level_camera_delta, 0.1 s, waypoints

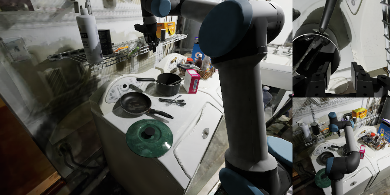R 42 211 857, 14 96 24, -59 -11 80, 29. Camera 537, 1 57 82, 100 -1 0

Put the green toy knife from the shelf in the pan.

R422474503509442490499
